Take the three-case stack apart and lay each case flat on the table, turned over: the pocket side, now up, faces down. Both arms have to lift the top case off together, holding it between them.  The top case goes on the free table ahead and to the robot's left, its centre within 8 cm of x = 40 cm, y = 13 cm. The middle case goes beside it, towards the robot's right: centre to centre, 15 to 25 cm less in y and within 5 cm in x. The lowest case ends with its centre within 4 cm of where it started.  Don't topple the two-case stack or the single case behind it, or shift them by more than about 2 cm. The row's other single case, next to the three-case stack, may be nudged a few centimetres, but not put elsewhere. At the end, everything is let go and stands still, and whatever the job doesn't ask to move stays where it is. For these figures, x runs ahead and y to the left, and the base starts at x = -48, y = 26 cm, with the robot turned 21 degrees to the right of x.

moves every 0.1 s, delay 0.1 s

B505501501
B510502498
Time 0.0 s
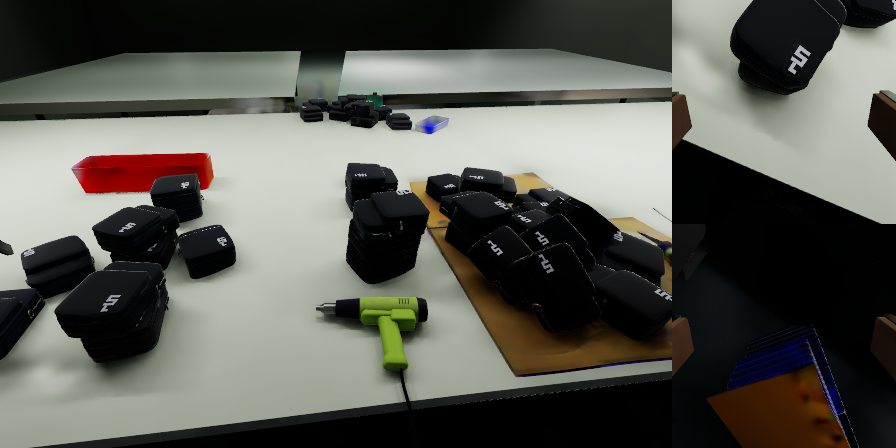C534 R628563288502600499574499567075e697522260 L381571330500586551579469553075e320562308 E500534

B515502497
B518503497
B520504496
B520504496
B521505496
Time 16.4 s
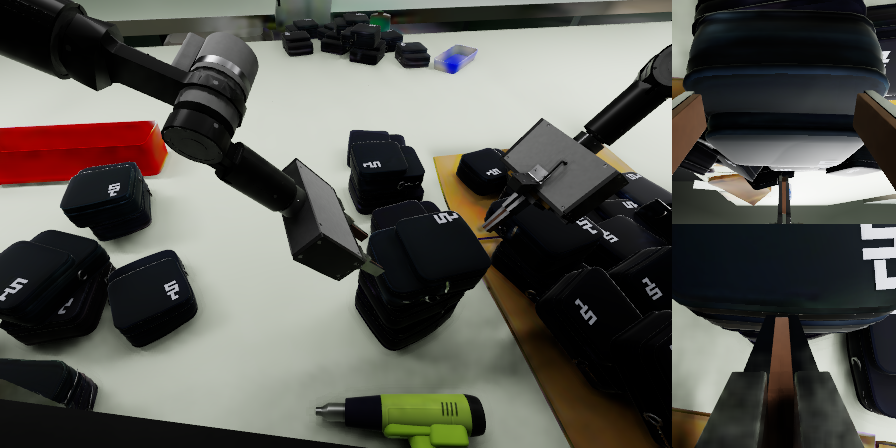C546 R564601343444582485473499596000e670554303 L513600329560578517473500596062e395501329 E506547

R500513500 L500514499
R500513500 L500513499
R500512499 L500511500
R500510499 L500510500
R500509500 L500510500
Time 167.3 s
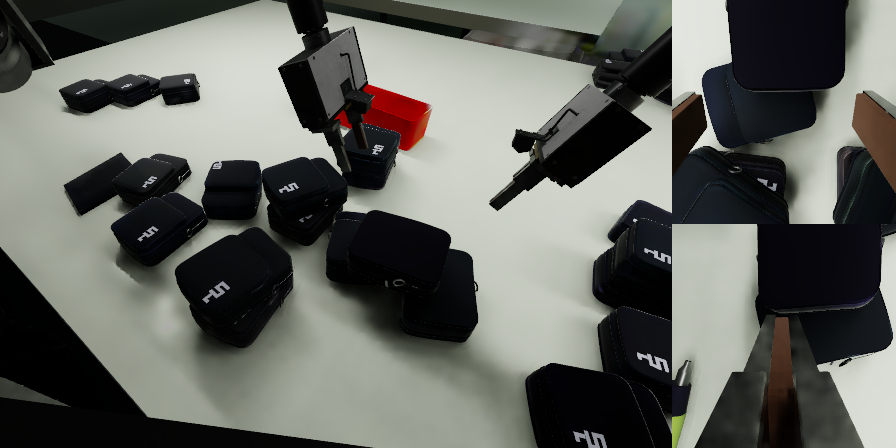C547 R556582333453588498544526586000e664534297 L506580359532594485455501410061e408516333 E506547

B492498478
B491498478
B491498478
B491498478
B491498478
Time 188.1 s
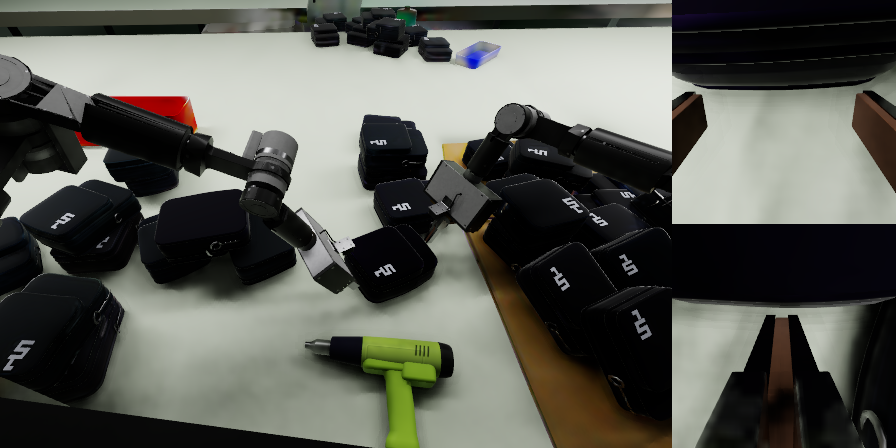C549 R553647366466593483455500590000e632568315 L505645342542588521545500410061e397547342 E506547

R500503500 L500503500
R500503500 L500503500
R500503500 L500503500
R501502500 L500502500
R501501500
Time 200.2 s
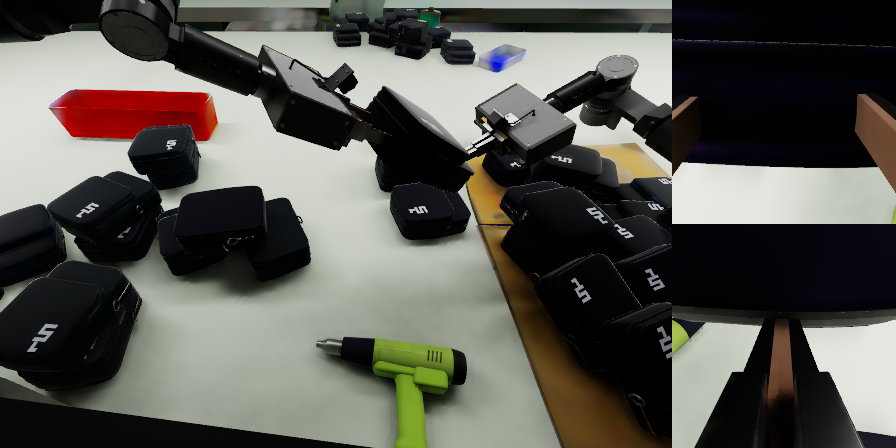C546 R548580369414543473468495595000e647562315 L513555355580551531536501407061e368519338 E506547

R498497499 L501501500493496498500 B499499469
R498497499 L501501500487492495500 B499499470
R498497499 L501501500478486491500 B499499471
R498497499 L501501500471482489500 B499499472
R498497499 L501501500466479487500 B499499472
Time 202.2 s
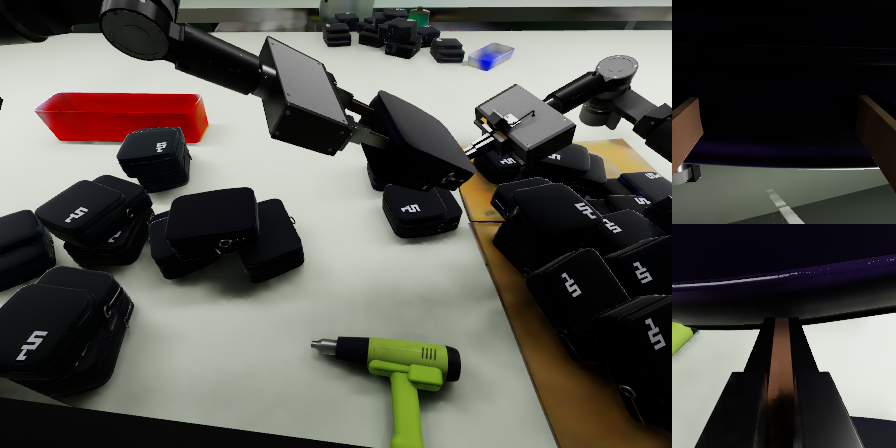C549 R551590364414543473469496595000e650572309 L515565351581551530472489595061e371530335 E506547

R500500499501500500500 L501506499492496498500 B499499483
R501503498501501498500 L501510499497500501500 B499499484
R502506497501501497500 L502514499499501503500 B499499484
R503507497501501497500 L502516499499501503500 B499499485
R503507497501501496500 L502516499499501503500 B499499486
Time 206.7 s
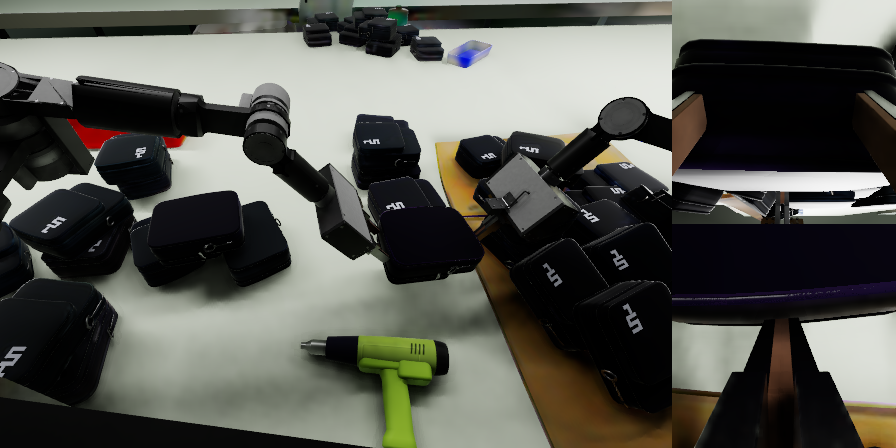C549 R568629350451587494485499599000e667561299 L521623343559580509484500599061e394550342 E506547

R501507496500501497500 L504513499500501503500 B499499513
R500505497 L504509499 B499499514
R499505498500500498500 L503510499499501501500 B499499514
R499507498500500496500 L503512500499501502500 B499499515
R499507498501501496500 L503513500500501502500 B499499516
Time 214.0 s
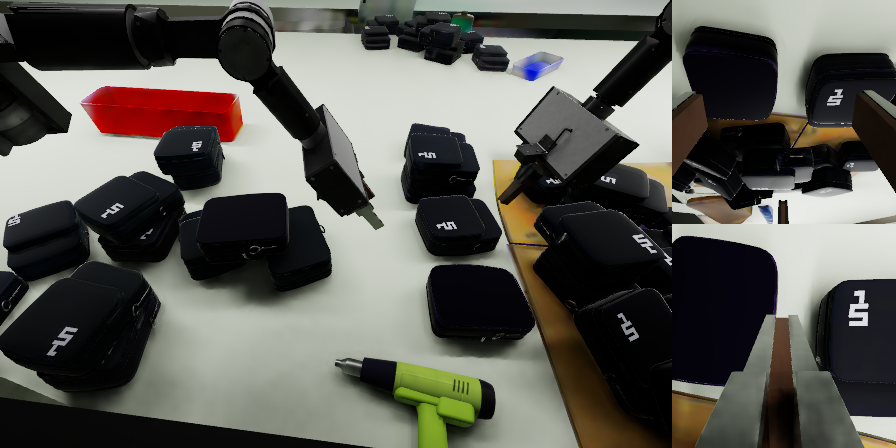C548 R574596353462592495487500599000e666538303 L517595346553585507487500599061e394532342 E506547

B513507522
B513507522
B512507522
B512507522
B512507522
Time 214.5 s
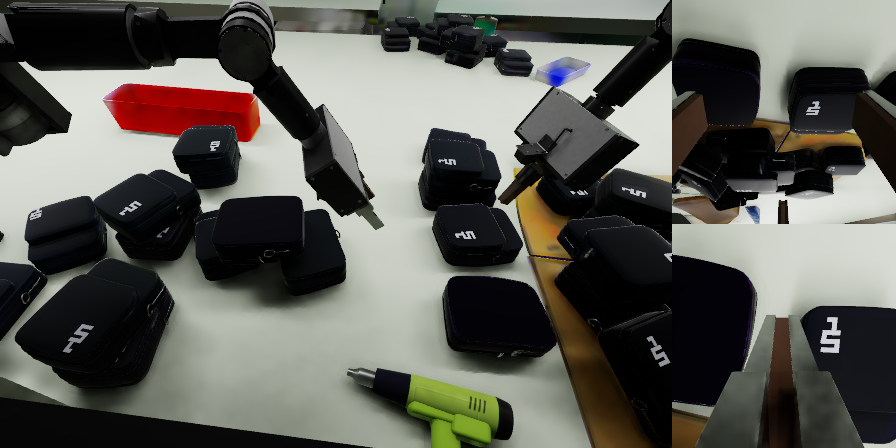C547 R573597353462592495487500599000e664539303 L516596346553585507487500599061e392533343 E506547

B512507522
B513507521
B513506522
B513506522
B510505516
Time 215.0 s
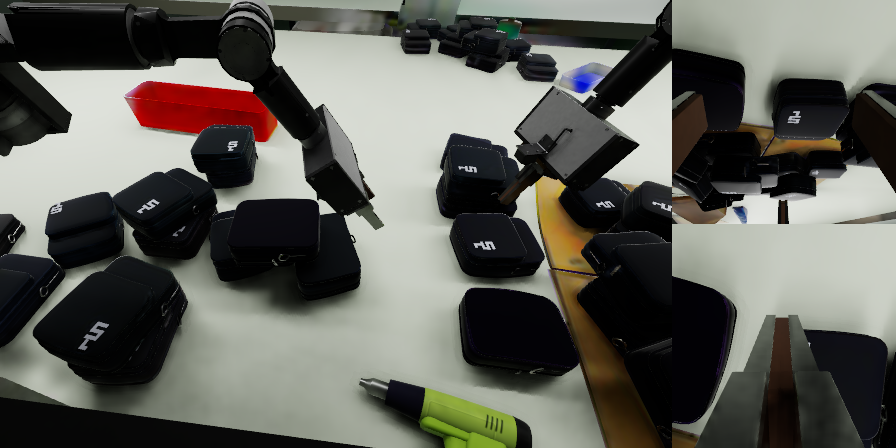C547 R573598355462592494485500599000e665539305 L516597347553585508486500599061e392533342 E506547

B507504511
B504503506
hold
hold
hold
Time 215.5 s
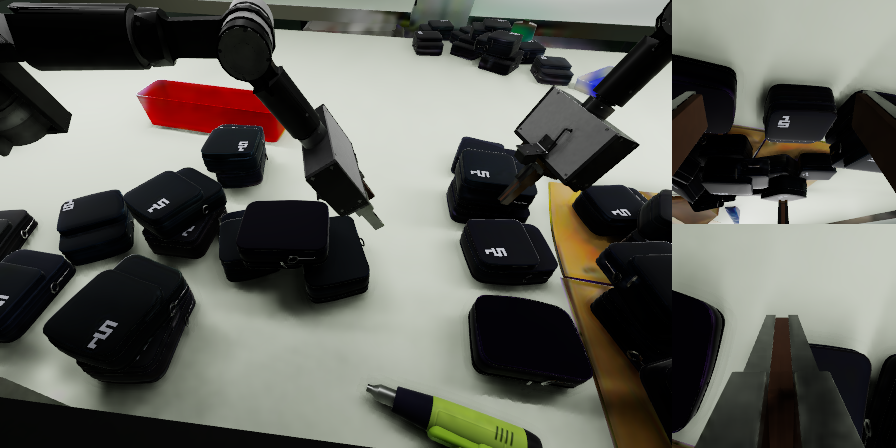C548 R573595350462592495486500599000e664537301 L516594343553585507486500599061e392531339 E506547

hold
R495499500500501500500 L495500501500501501500
R489499501 L489499502
R487499501500501501500 L487498503
R490499501 L489499503499501500500
R490499501 L489499503
R487499501500501501500 L488499503500501501500
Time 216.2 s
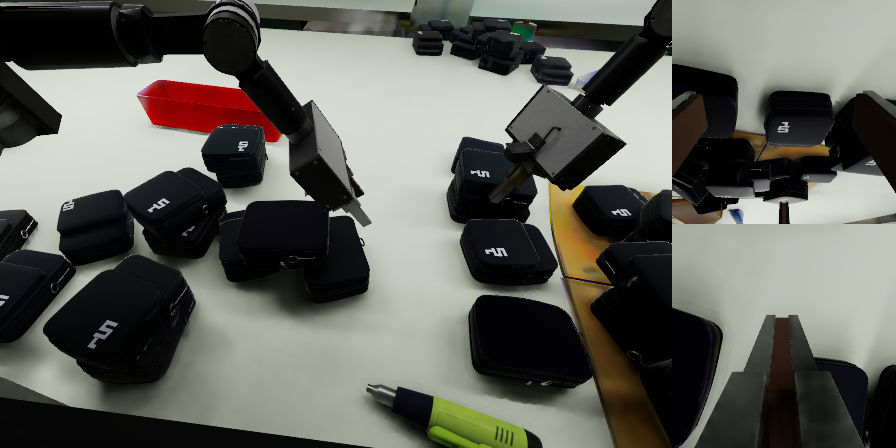C548 R568595350461592495488500599000e662537302 L510594344552585506488500599061e387532339 E506547

R486499501 L487499503
R487499501500501502500 L487499503
R487499501 L486499503500501501500
R487500501 L486499503
R487500501500501501500 L487498503
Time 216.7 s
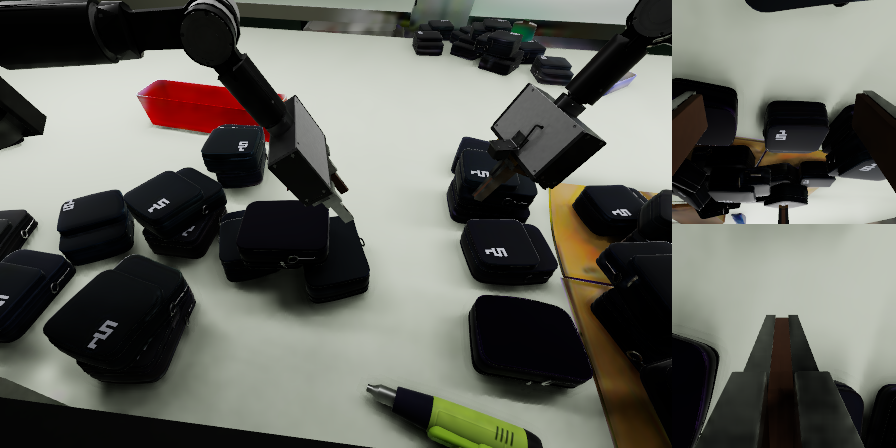C548 R561594351458591496490500599000e658537304 L503593346551586505490500599061e381532338 E506547

R487500501 L487499503500501501500
R487500501500501501500 L487500503
R487500501 L487500503
R487500501500501501500 L486500502500501501500
R486500502 L486500502
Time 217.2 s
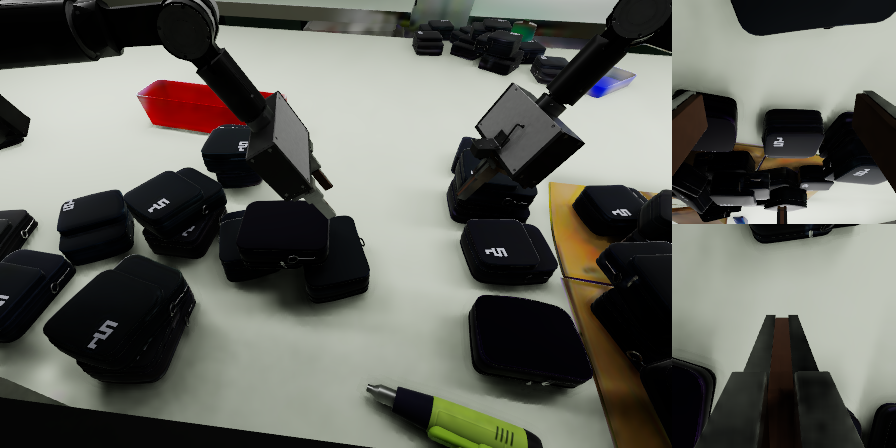C548 R553594352456590497492499600000e654537307 L495593347549587505492499600061e374533338 E506547

R487500502500501502500 L487499503499501501500
R487500501 L487499503
R488501500 L487500503
R487501501500501501500 L487501503500501501500
R487501501 L487501503
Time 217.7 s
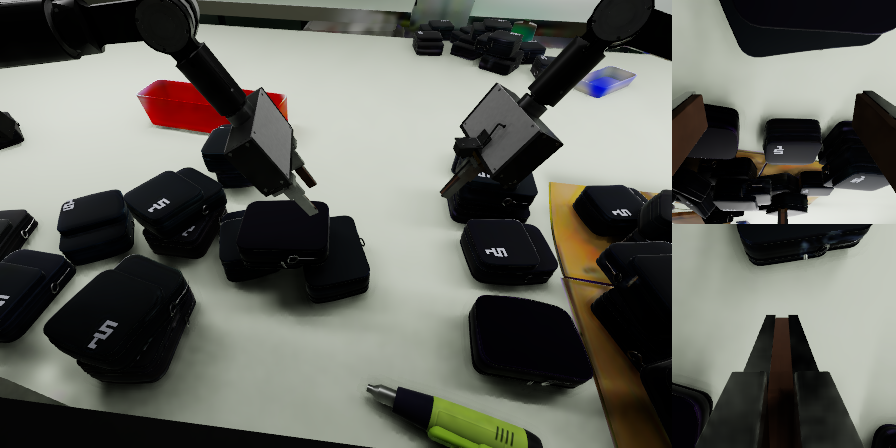C548 R546594352454589498493499600000e650537309 L489592348548588503493500600061e369534337 E506547

R487501501500501501500 L487500503500501501500
R486501501 L486500503
R487501501500501501500 L486501503
R487501501 L487501503500501500500
R487502501500501501500 L487501503
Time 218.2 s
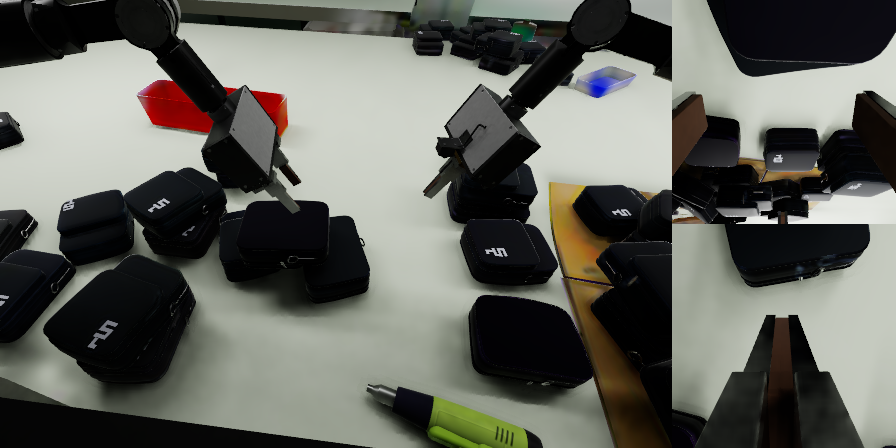C548 R539594353453588499495499600000e645538311 L481593350547588503495500600061e363536336 E506547

R487502501500501502500 L487501503500501501500
R487502501 L486501503
R487502501499501501500 L486501503500501501500
R487501501 L487502503
R487502501500501501500 L487502503
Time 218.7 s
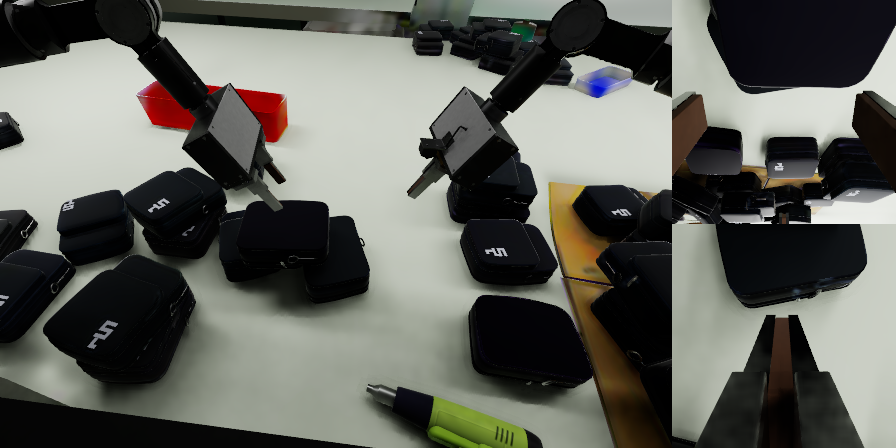C548 R532595354451587499497500600000e641539313 L474593352546589502497500600061e358537334 E506547

R487502501 L487501503500501501500
R487502501500500501500 L487501503
R487502502500501502500 L487502503500501501500
R487503501 L486503503
R487503501 L487502503
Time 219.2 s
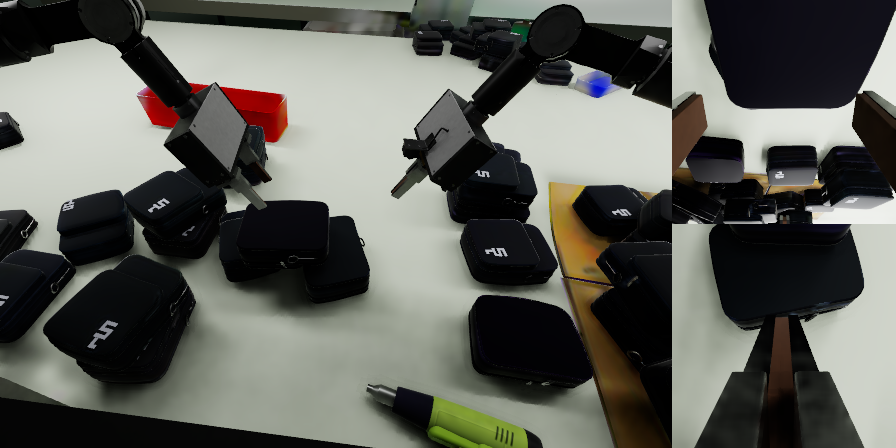C548 R525596354448586500499499600000e637540314 L467594353545590501498499600061e353539333 E506547

R487503501500501501500 L487502503499501501500
R487503501 L486503503
R488503501500501501500 L487503503
R487503501 L487503502500501501500
R487503501500501501500 L487503502
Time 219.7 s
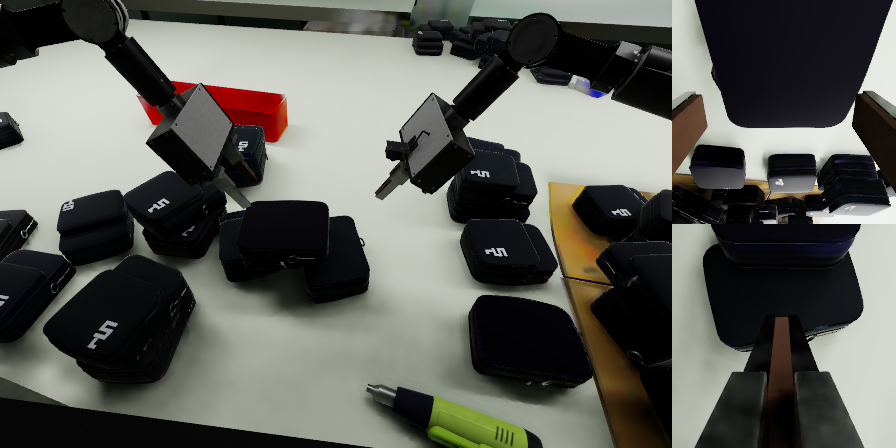C548 R518597355447585501500499600000e632541316 L460595355543590500500500600061e348540331 E506547

R487503501 L488503503
R489503501500500501500 L488503503500501501500
R490503501 L489503502
R491503501500501501500 L491502502
R491502500 L491502502
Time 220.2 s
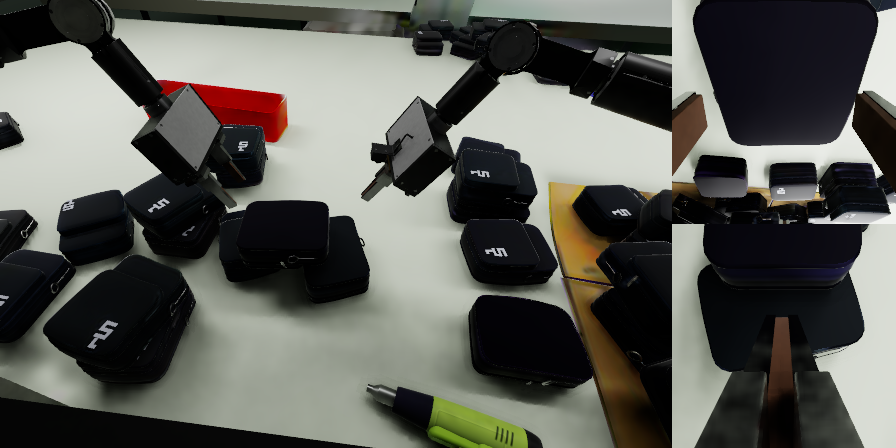C548 R512599356445584501502499600000e628543317 L454596356542591499501500600061e344542329 E506547

R493502500 L492502502500501501500
R493502501500500501500 L493502501
R495502501 L495501501
R496502500 L496501501
R495501500 L495502501
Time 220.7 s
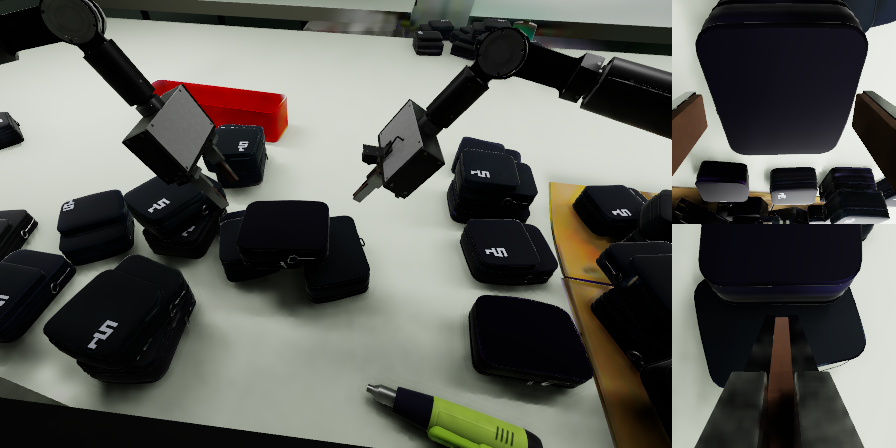C548 R509599356444583502502499600000e626544318 L451597357541591499502500600061e342543328 E506547

R495501500500501500500 L495502501
R496502500 L496502501
R497502500 L496502500
R497501501 L496501500500501501500
R497501501500500501500 L497501501
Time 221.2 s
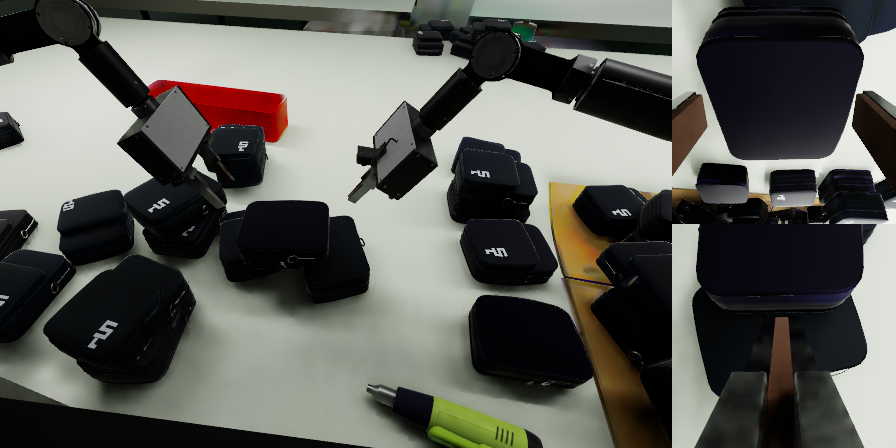C548 R507600356444583502503499600000e624544318 L448598357541591499502500600061e340543327 E506547

R497501500 L497501501
R498501500 L497501500
R498501500 L498501500
R498501500 L498501501
R497501500 L497501501
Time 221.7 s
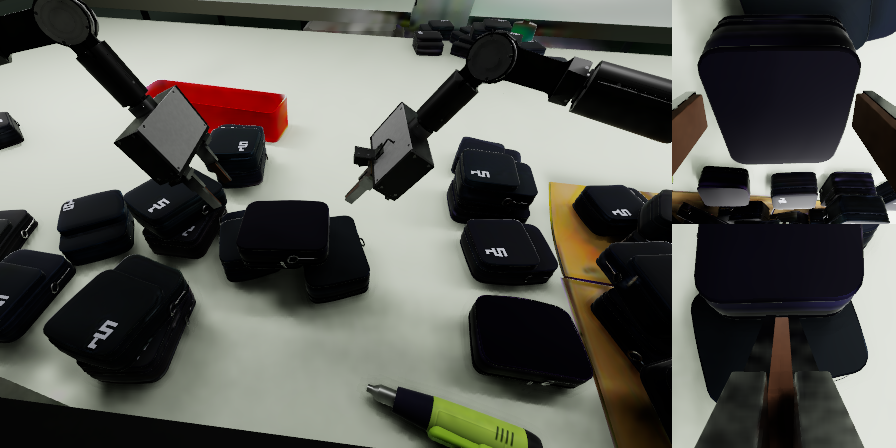C548 R505600356443582502503499600000e623544318 L447598358541591499503500600061e340543327 E506547

R497501501 L497501500
R498501501 L498501500
R498501500500501501500 L498501500
R498501500 L498501500
R499501500 L498501501
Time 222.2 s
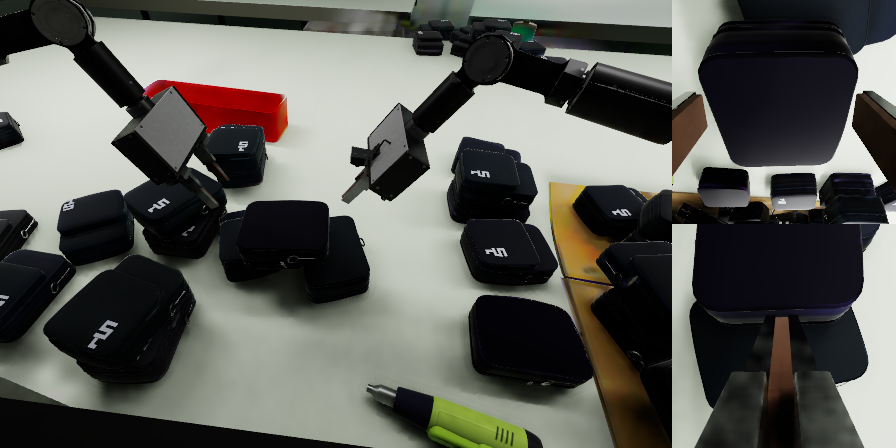C548 R504601356443582503504499600000e622545318 L446598358541591499503500600061e339544326 E506547

R498501500 L497501501
R498501500 L498501500
hold
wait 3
R497505500 L501506499
R495511500 L503511498
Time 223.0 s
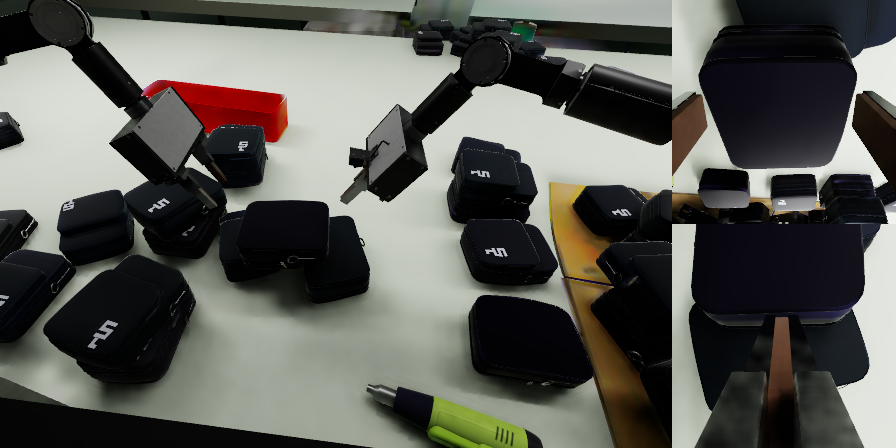C548 R503601356443582503504499600000e622545318 L445599358541591499503500600061e338544326 E506547

R495511499500499500500 L503511497
R496511499 L503512497
R497513499 L502513498
R497514499 L502514498
R497514499 L502514498499499500500
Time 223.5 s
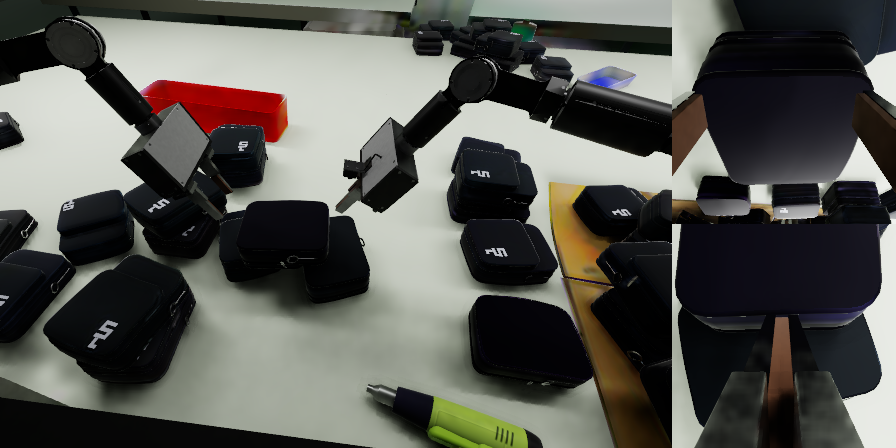C548 R501608356443582502504500600000e620549319 L447606357541591499503500600061e338547327 E506547

R497514499500499500500 L502514498
R498510499 L501509499
R499509500 L500509500
R500510500 L500511500
R500511500 L500511499
